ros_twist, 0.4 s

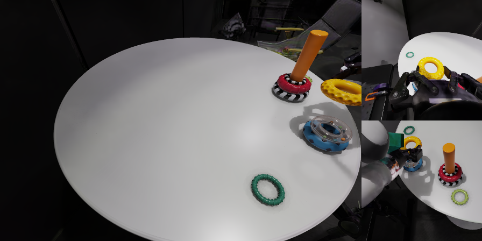R 409 67 135, 21 84 -50, 97 -24 0, 78. Camera 282 515 359, 63 -28 -72, -42 -91 -1

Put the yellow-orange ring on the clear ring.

twist: {linear: {x: -0.044, y: -0.003, z: -0.075}, angular: {x: 0.00, y: 0.00, z: 0.00}}
gripper: {position: 0.058}
